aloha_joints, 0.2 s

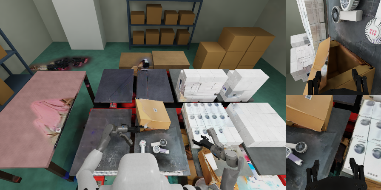R joints -27 41 57 -117 15 55 69, 364 -427 239, 74 33 -58, 39 -92 -1, 72. L joints -33 28 34 -82 45 -51 -33, 499 -6 133, 23 -89 -40, -5 40 -92, 72. Camera -66 6 1162, 69 -2 -72, -1 -100 2
[-0.583, 0.487, 0.590, -1.429, 0.777, -0.893, -0.582, 0.99, -0.473, 0.721, 0.989, -2.050, 0.264, 0.961, 1.198, 1.00]

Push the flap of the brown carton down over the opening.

[-0.635, 0.450, 0.590, -1.293, 0.834, -0.959, -0.519, 1.00, -0.473, 0.721, 0.989, -2.050, 0.264, 0.961, 1.198, 1.00]
